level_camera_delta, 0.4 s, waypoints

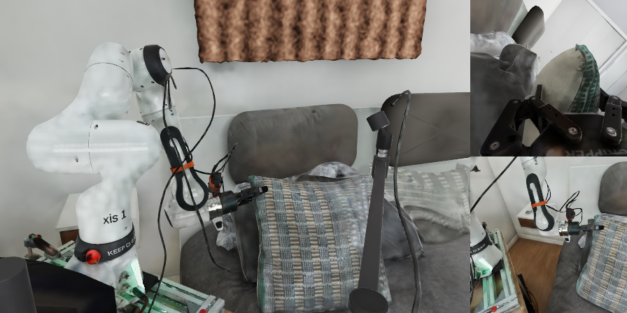R 101 512 1091, 92 -10 38, 23 -65 -73, 78. Camera 830, 0 33 94, 100 0 0

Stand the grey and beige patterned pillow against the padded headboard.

R543412390544510510460
